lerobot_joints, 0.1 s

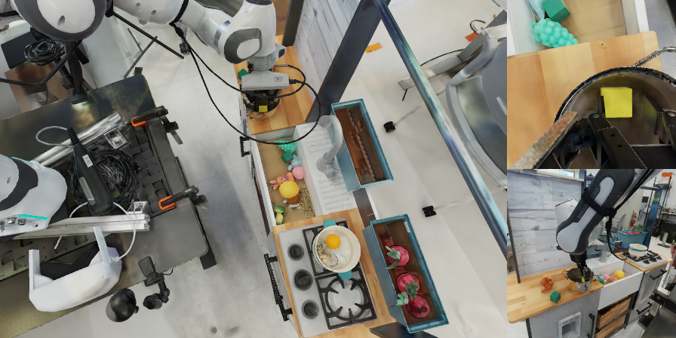R joints 33 70 -23 -76 8 134 -56, 656 124 39, -5 -31 -95, -96 29 -5, 41. Camera 450 -341 883, 11 30 -95, 93 -35 0
{"j1.pos": 32.8, "j2.pos": 70.4, "j3.pos": -23.2, "j4.pos": -75.9, "j5.pos": 7.9, "j6.pos": 133.5, "j7.pos": -55.6, "grip.pos": 46}

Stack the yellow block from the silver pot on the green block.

{"j1.pos": 32.0, "j2.pos": 72.4, "j3.pos": -22.9, "j4.pos": -73.3, "j5.pos": 8.1, "j6.pos": 134.3, "j7.pos": -55.5, "grip.pos": 46}
